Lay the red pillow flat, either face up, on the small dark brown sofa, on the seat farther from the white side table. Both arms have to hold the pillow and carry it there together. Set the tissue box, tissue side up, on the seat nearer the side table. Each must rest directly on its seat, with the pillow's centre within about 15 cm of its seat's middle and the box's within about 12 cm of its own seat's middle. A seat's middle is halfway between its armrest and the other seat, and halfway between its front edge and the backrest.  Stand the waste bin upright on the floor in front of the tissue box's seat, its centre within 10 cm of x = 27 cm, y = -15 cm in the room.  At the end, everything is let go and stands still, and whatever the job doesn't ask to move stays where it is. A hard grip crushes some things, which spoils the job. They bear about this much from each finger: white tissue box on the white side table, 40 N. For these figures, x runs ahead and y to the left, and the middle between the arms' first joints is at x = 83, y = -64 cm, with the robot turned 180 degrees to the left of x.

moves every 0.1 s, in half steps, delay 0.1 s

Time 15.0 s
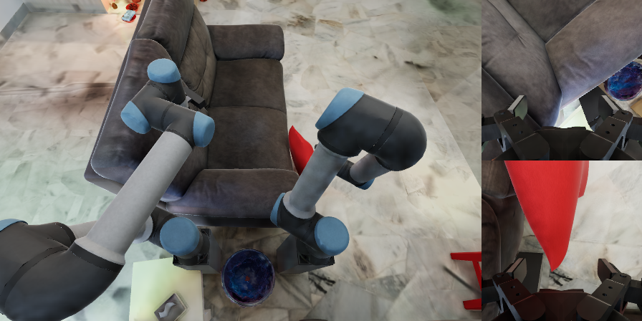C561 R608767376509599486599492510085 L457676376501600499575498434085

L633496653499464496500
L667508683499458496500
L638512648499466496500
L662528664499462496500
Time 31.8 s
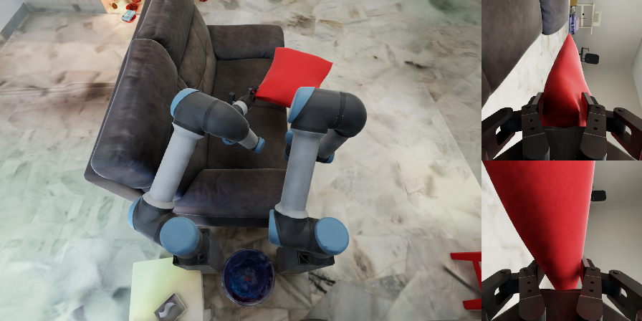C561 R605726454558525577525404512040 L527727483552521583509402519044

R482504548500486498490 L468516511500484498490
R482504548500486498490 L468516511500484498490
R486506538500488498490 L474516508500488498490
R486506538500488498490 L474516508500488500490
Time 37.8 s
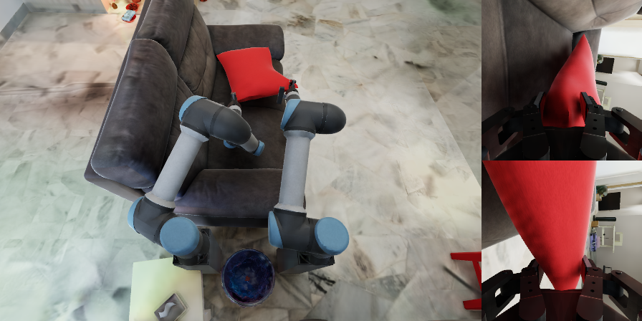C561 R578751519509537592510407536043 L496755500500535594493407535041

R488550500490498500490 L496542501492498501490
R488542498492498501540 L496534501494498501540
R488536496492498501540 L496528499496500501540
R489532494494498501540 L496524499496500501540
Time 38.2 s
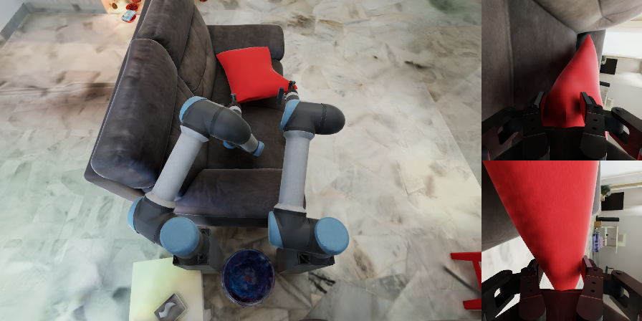C561 R578754519508539592510408538044 L496757500499537593492407536041

R489530494494498501540 L498522498498500502540
R491530494494498499540 L498520498498500502540
R493526495494498499525 L498516498498498502525
R495522495496498499511 L498510500498498500510
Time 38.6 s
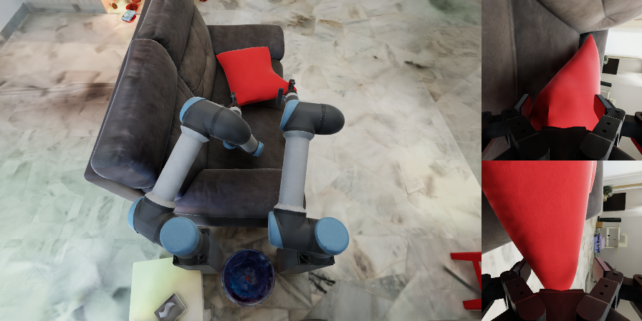C561 R577756519508540591510409539083 L496759500499538593493408538081

R496516497 L498504500
R500508498
hold
L500496500
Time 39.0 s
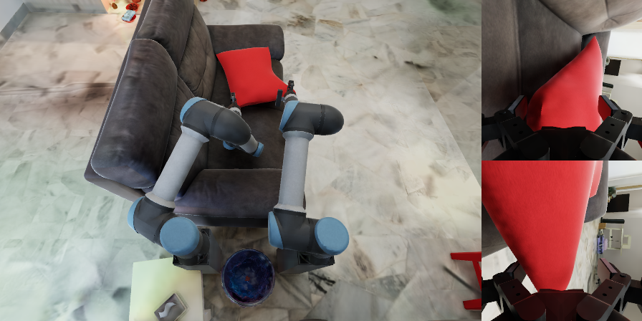C561 R577758519507541591509409541085 L495760500499539592492408538084

R502496500 L502496500
R504494501 L502496500
R504494501 L502496500
R504494501 L502496500
R504494501 L502496500
R504494488498502500500 L502494488
R506494477 L504494476498502500500
R505492466494502501500 L504494466496502501500
R507492459494500501500 L505496458494500501500
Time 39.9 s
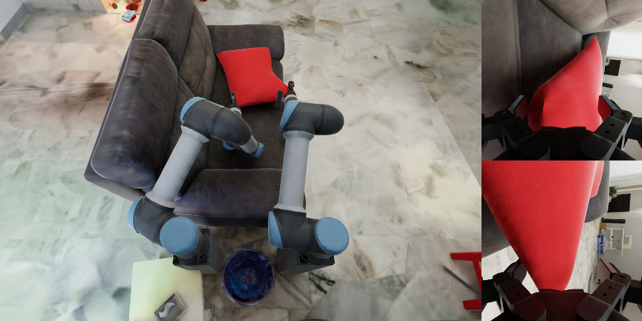C561 R577759517508542590509410542085 L496760499499539592492408539084

R507490457494500501500 L503496454492500501500
R507490455494500501500 L504496450492500501500
R506488452492500499500 L504496450492500501500
R505488454492500499500 L504496450492500501500
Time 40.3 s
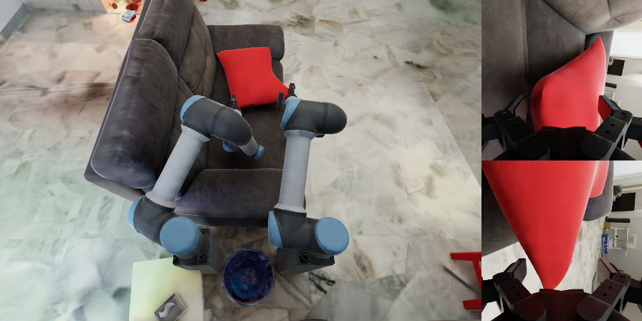C561 R578759511507545589510411544085 L496760493499542591493409541084

R504490462 L502498460494500501500
R505482468494500499500 L502490464492500501500
R505474470492500501500 L501482468490500500500
R505464472492500501500 L501472468490500500500
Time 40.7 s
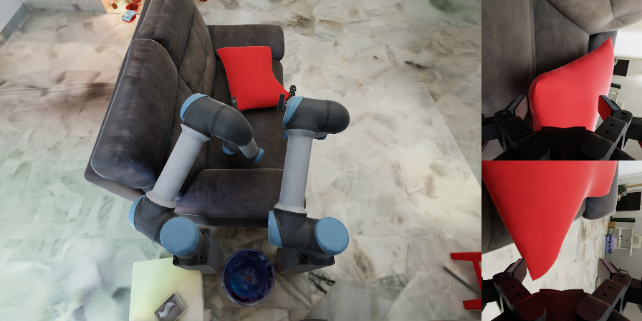C561 R578758506508548587510412547085 L497759488499544590493411544084

R505460470490500500500 L501468468488500500500
R503458470488500500500 L503464468488500500500
R503456470488500500500 L504464466488500500500
R503456470488500500500 L504464466486500500500
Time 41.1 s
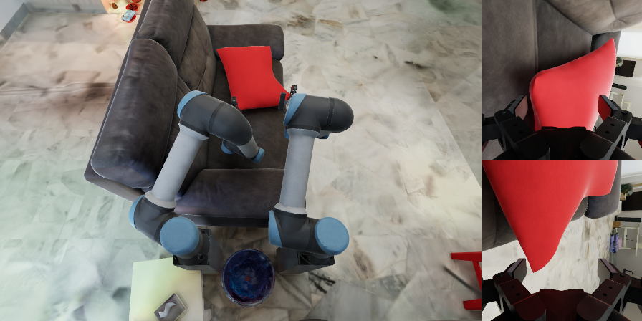C561 R579754503508552585510415551085 L497755485499548588493413548084

R505456470488500500500 L504464466486500500500
R504466476490500498500 L502472474490500500500
R503476484494500499500 L501482482492500501500
R504484490 L500490488
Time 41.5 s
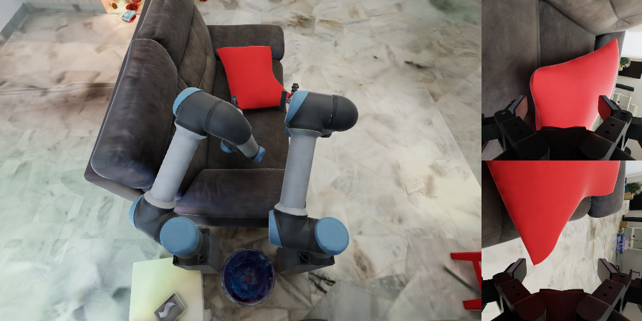C561 R579749499507556583510417555085 L498751481499553585493415552084

R503490496 L499496494
R502492498 L499498496
R502494500
R502494500
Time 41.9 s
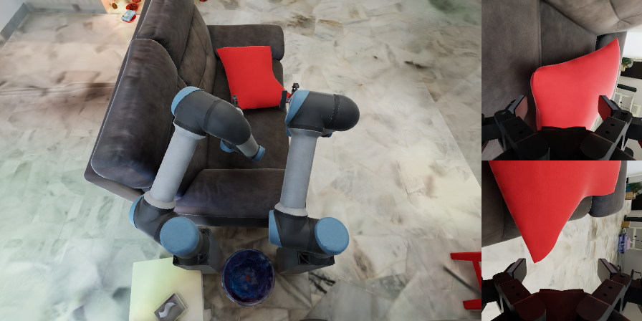C561 R579749499508556582510417556085 L498750481499554584493416553084

hold
hold
hold
hold
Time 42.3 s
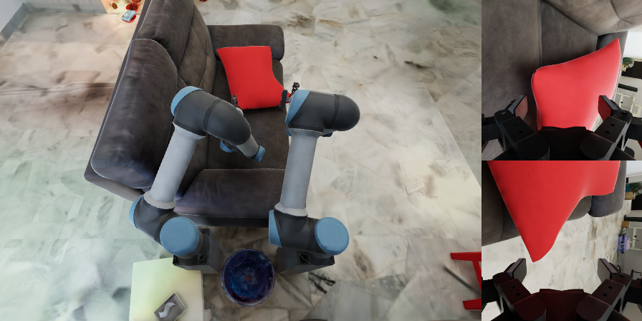C561 R579748499508556582510417556085 L498750480499554584493416554084

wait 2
L500496502
L499486506499502504500
L498470514498506512500
L494450521495512519500
L489426531492518527500
L484402536488522535500
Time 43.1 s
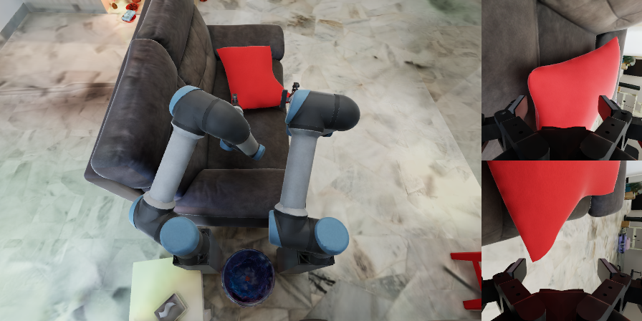C561 R579748499508556582510417556085 L497747482498555583499417555084

L477378539487528542500
L470354538484532550500
L460334532481536554500
L449314524480542558500
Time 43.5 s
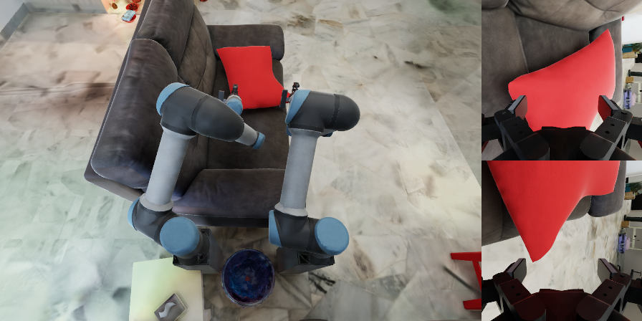C561 R579748499508556582510417555085 L495732486498560580521422559084

L437298512478546561500
L426284496476550563500
L416274478473554565500
L405266458473556565500
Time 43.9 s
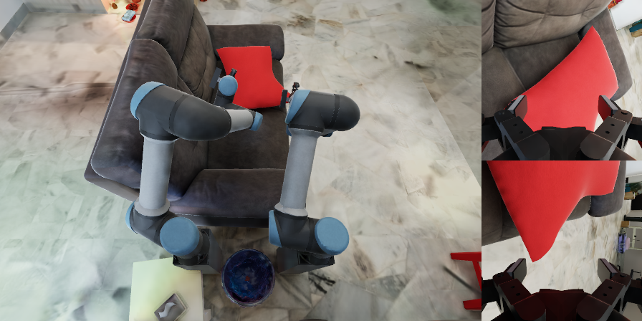C561 R579748499508556582510417555085 L487708487496567574551437559084

L425318461478544547500
L418316444478544547500
L413314427478548545500
L400300403476552549500
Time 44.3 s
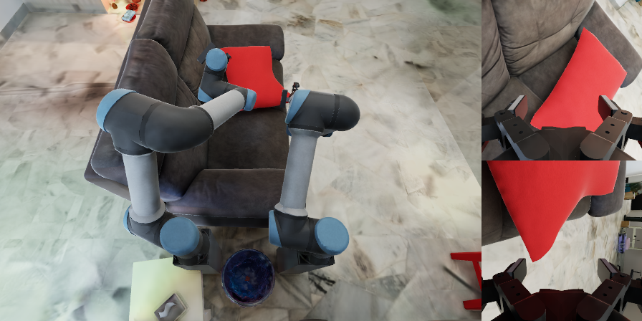C561 R579748499508556582510417555085 L478685481495573568574457552084

L392290381474558550500
L413336401479546539500
L411340386480546537500
L411346372480546535500
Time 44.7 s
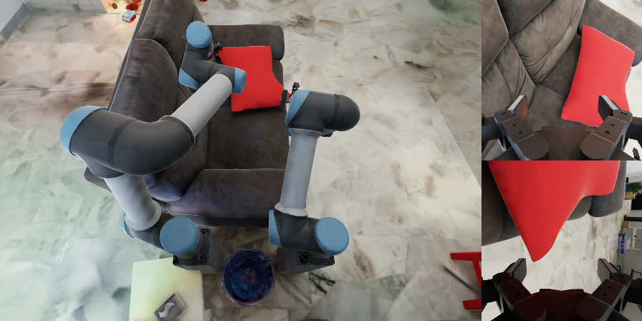C561 R579748499508556582510417556085 L466663469495579561590477537084

L406342355478550535500
L404344341478552535500
L407354335478550533500
L415370336481546529500
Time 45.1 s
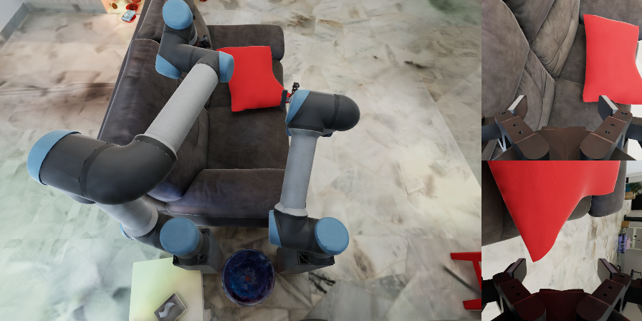C561 R579748499508556582510417556085 L455645452495584555598494519084

L424388348482542525500
L437408364485536520500
L449428388487530516500
L465448419492522511500
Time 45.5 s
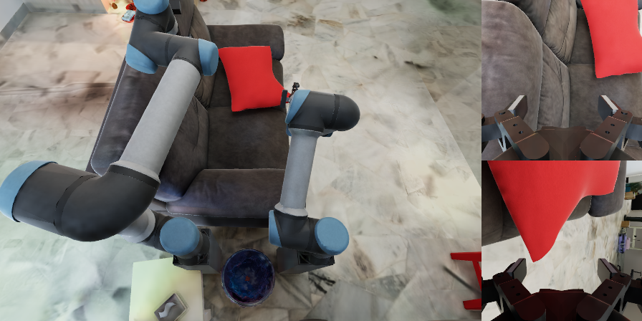C561 R579748499508556582510417556085 L447632434495587549600505502084

L476464447495514507500
L486478471497508504500
L492486485
L495490493
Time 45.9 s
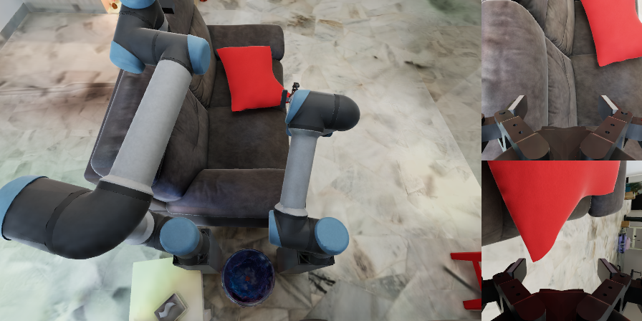C561 R579748499508556582510417556085 L444629428495588547600507496084

L496494497
L498494500
L498496500
hold
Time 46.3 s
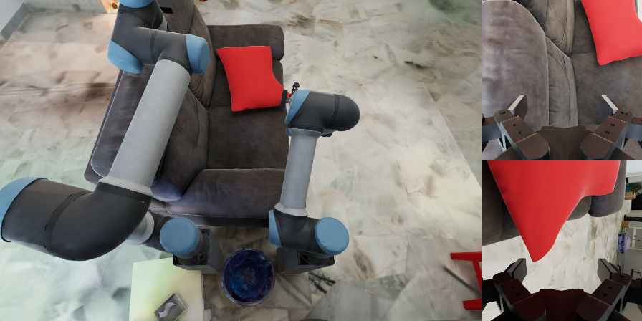C561 R579748499508556582510417556085 L444628427495588547600508496084

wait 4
R485500493
R447500475500496502500
R391500446499492506500
R325496405500486510500
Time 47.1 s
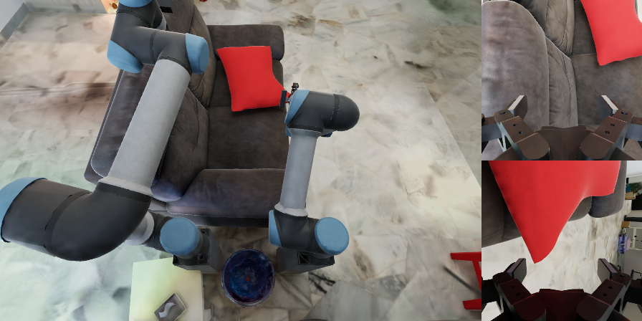C561 R576749497507557582510418556085 L444628427495588547600508496084

R264490356500480514500
R302488374500484512500
R268484330500480514500
R331484367500486510500
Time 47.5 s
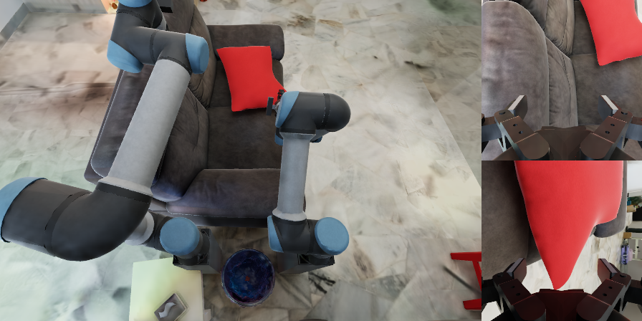C561 R551749483498557582510418557085 L444628427495588547600508496084

R295480317498482514500
R346482353498486512500
R309476293497480516500
R355478334498484512500
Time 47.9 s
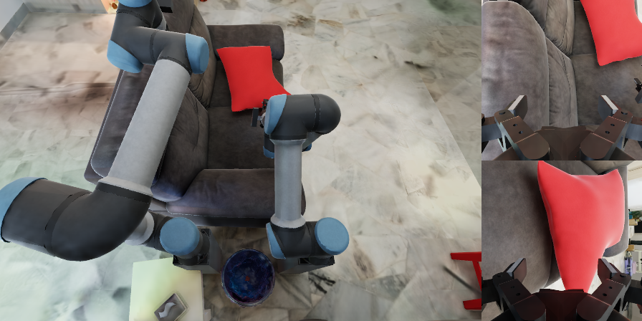C561 R529747463489558581511420558085 L444628427495588547600507496084

R327470271497480516500
R370474319498484512500
R352464255496480513500
R390470308496484512500
